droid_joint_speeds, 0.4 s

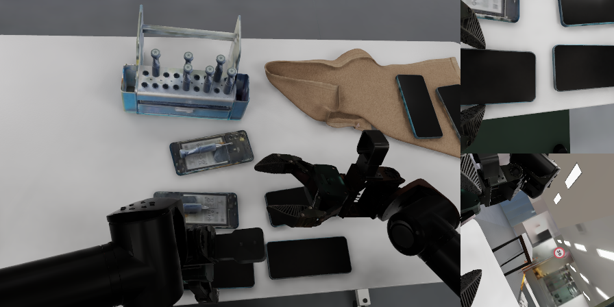R joints -22 -28 42 -78 -53 5 63, 395 45 169, 1 99 13, 89 5 -45, 94. L joints -54 54 -88 -126 26 55 -27, 287 91 3, -1 -37 -93, -100 1 0, 74. Camera 152 207 889, 38 -16 -91, -6 -99 15

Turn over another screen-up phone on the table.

[0.01, 0.03, -0.01, 0.04, -0.02, -0.03, 0.04, 0.00, -0.04, 0.16, 0.12, -0.16, 0.17, -0.05, -0.02, 0.41]
